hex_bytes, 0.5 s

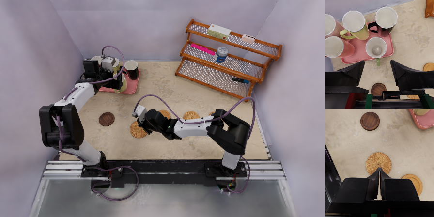R -111 789 327, -73 56 39, 48 0 88, 0. L -275 711 563, 24 62 75, 95 0 -31, 85. Camera 851, 0 88 48, 100 0 0

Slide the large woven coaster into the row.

7F88098087FB8097F7FFF8067FD7FF800800800000
